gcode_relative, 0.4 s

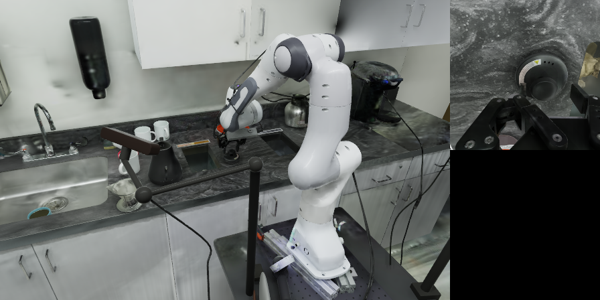R 528 112 50, 19 1 -98, 1 100 1, 62. Camera -610 534 763, 82 -28 -50, -33 -95 0

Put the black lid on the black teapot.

G91 G1 X0.0 Y0.3 Z-5.8 A0.0 B0.0 C0.0 S62.2
